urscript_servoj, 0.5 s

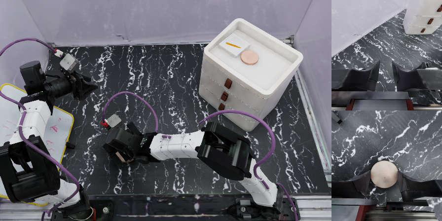R joints 70 124 84 -9 18 20, 218 178 19, 50 48 -72, 69 -72 1, 82. L joints 17 84 58 -8 61 29, 389 279 201, 64 -71 -27, -74 -67 2, 40. Camera -180 0 950, 51 2 -86, 0 -100 -3
servoj([1.2286, 2.1697, 1.4706, -0.1582, 0.3095, 0.3481]) # right
rq_move(25) # right
servoj([0.3051, 1.4582, 1.0059, -0.1358, 1.0593, 0.5052]) # left
rq_move(144) # left

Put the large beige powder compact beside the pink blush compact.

servoj([1.2312, 2.0822, 1.5609, -0.3249, 0.3152, 0.3436]) # right
rq_move(27) # right
